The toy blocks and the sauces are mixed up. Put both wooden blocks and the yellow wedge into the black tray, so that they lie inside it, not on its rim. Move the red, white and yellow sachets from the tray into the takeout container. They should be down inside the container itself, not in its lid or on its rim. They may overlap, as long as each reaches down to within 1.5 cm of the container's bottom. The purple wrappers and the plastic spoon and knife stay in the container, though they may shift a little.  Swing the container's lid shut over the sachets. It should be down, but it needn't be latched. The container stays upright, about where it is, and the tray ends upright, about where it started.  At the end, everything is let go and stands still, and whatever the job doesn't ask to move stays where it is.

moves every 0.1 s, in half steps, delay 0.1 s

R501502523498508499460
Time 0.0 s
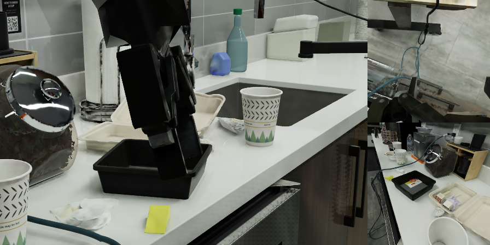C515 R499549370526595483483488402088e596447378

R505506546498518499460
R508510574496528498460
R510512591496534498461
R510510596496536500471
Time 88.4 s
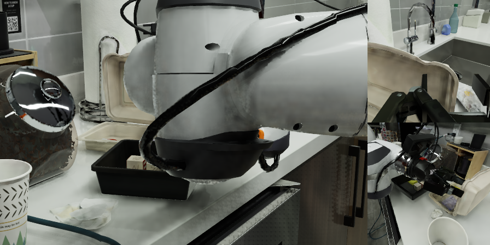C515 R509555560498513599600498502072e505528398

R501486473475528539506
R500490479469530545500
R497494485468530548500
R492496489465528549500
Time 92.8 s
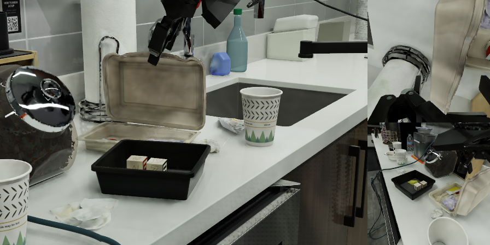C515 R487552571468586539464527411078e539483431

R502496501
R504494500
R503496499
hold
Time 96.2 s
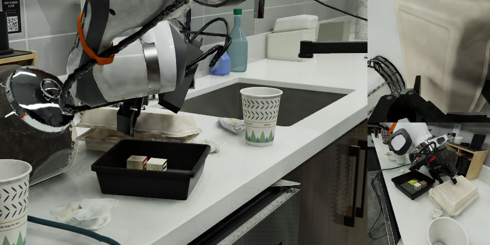C515 R476580544494575566469562428078e515491402

R513436471509500496500
R523410469509500496500e519444447
R529398463
R530406460
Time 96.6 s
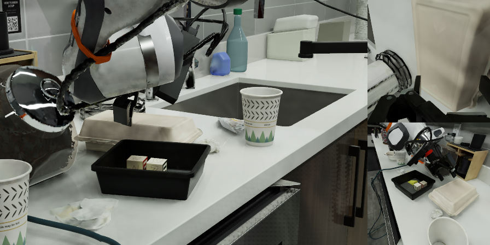C515 R476569542496571571471567432078e515488395

R529420459
R525452466494498499500
R519478472494498499500
R516496479
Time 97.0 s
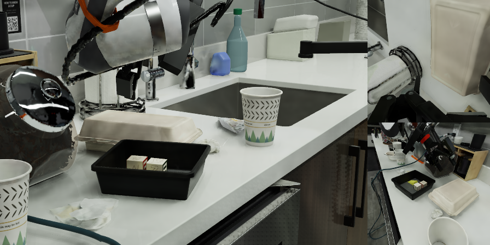C515 R478558538496571570470566431078e517483391

R515502485
R512502486
R509500487
R507498488
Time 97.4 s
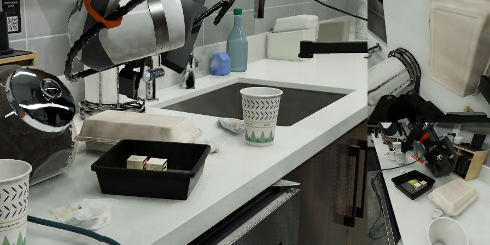C515 R479559538496572570471566431078e518481390

R505496491
R502496496
R500496500
hold
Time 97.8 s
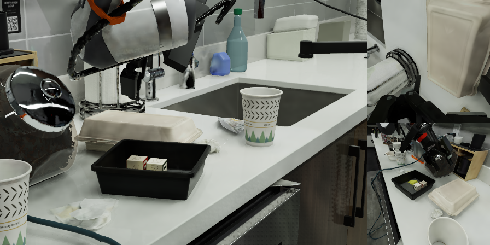C515 R480559536496573569471565430078e519480390

hold
hold
hold
hold
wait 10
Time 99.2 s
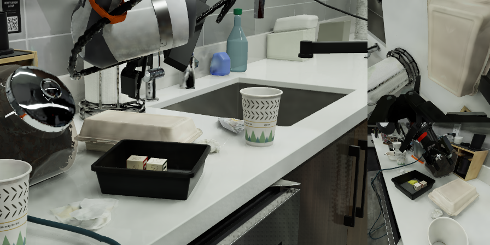C515 R480558536496572569471565430078e519479390

hold
hold
hold
hold
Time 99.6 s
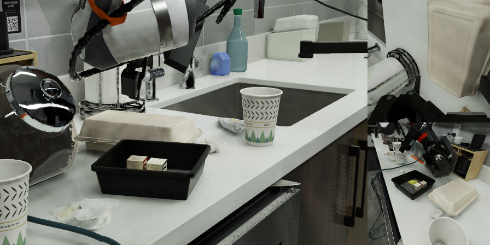C515 R480559536496572569472566430078e519480390

hold
hold
hold
hold
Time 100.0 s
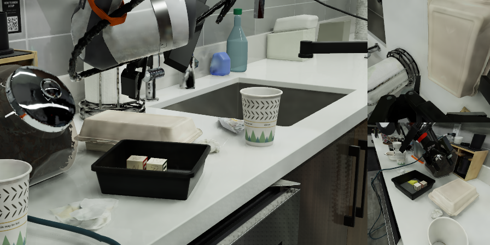C515 R480559536496572569472566430078e519480390

done
